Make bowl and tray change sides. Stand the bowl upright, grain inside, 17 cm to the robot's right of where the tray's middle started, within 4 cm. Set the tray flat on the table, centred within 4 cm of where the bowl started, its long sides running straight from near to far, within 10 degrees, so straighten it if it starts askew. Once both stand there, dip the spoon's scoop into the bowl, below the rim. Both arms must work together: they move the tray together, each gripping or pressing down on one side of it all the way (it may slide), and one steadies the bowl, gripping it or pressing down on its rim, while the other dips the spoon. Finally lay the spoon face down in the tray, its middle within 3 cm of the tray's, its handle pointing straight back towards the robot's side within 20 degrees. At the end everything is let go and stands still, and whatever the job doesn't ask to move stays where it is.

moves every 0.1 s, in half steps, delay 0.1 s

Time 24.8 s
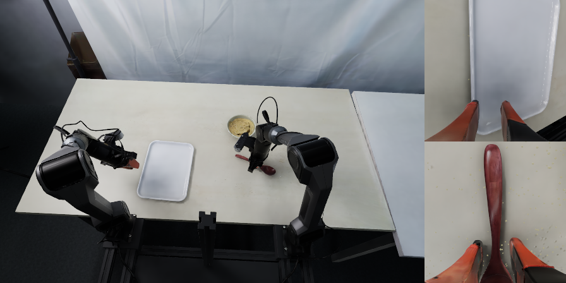C557 R552731368498600500550501587028 L433713357553585505584448489019

R498504500500500500488
R498502500500502500488
R498500500502502500489
R498500498500500500492
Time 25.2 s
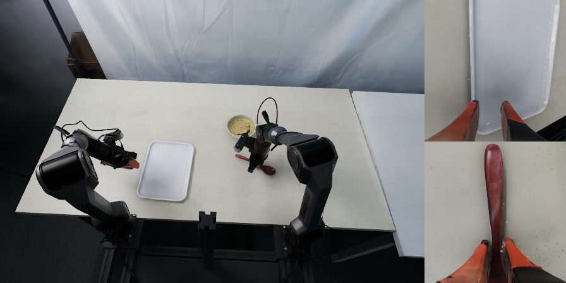C557 R552732368498600500550501587011 L433713357553585505584448489019

R498500498500500500494
R500500498500500500494
R498500498500500500495
R498500498500500500495
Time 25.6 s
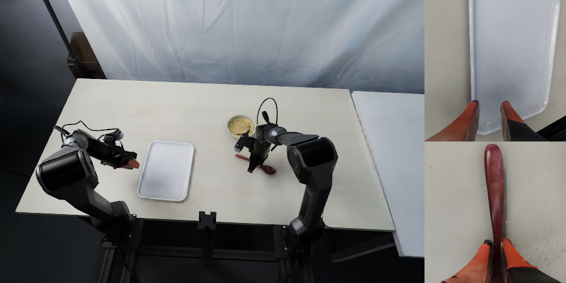C557 R552732368498600500550501586010 L433713357553585505584448489019

R500486498500500500504
R500472498
R500450498
R500432500
R500434502
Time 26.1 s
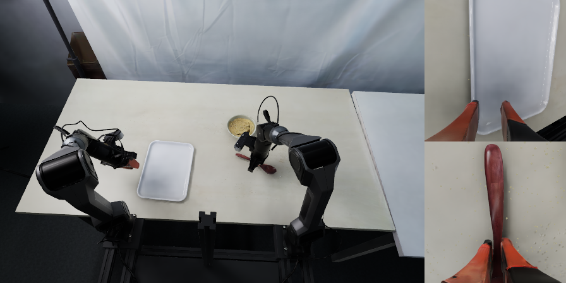C557 R552727368498600500551501586010 L433713357553585505584448489019

R500442502
R500462502
R502476502
R502484502
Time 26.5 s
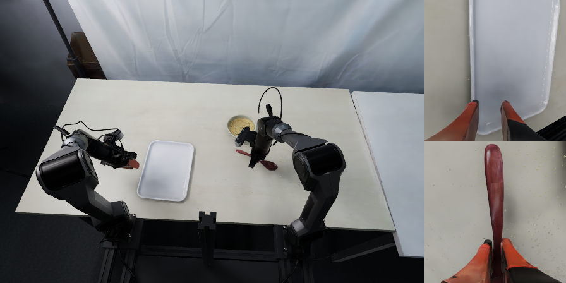C557 R552721367497600500551501586010 L433713357553585505584448489019

R500486504
R500486504
R500488504
R500490504
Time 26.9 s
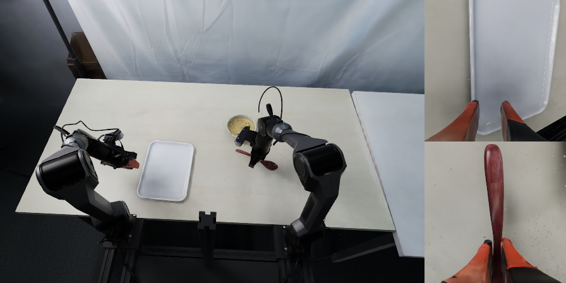C557 R552720368497600500551501586010 L433713357553585505584448489019

R502494502
hold
hold
hold
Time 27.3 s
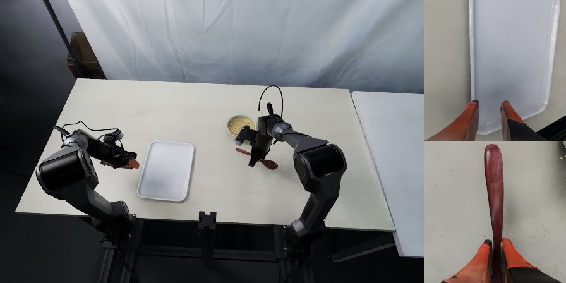C557 R552720368497600500551501586010 L433713357553585505584448489019

hold
R494494498510494499490 L514492499500492496517
R488490497520490499491 L526484496498484494517
R476484494536480498491 L552470493497472486508
R463480492548472501491 L575460489495462478500
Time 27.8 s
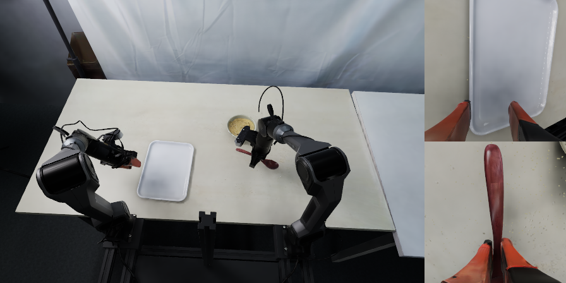C557 R551717367498600509547493588010 L435711357553584510585447495035

R453472491559466506491 L599448485492456468500
R445466492565464512491 L611440485490454463500
R439462490565462520491 L619434484483456455500
R435458490564460526491 L619432484479460451500
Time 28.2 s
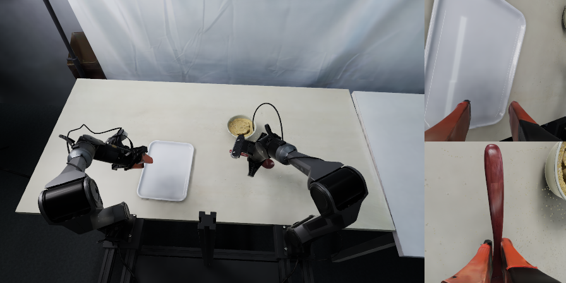C557 R544712364490591540529464589010 L451702355563575522573434517035

R431452487560458534491 L617432482469468448500
R425448483557458540491 L615432482462474446500
R418444479551458549491 L611434481455480449500
R414440476546456553491 L605434483451482451500
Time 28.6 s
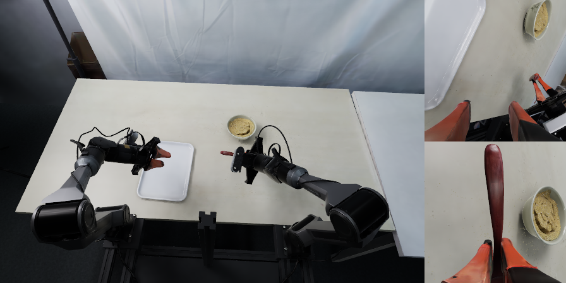C557 R534705362463570562521442579010 L470691352578560520549423540035

R410436468534452560491 L599434485449486455500
R411432464524450563491 L595436488445490458500
R417436463510454563491 L586446490448492465500
R425448463502454558491 L576452491450494469500
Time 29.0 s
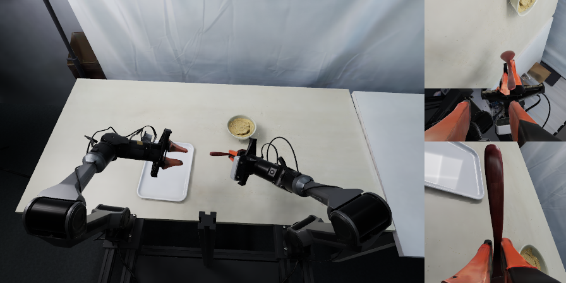C557 R520694359429541557521435573010 L485682349588545511529429564035

R444462468495462546491 L558464494460496477500
R458472475494470536491 L544472497469496482500
R475480486495482522491 L528484498481498489500
R488486495497492514491 L516492499490500495500
